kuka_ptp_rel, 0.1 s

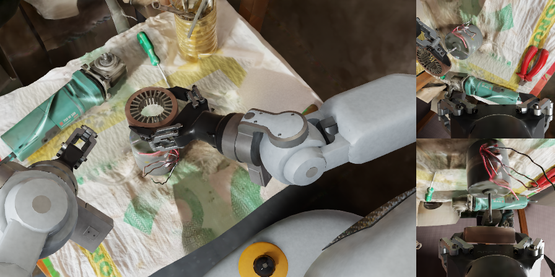R joints -26 52 -49 120 -114 10 -57, 502 35 173, 86 35 -37, -35 93 7, 91. L joints -10 -15 54 -124 37 -12 51, 485 197 201, 56 -24 -79, -18 90 -40, 101. Camera 61 227 962, 37 -27 -89, -60 -80 0

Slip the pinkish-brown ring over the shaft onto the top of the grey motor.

R: PTP_REL {A1 0.12, A2 0.20, A3 -0.48, A4 -0.43, A5 -0.78, A6 -0.02, A7 0.33}
R: GRIP(49.8)
L: GRIP(101.8)
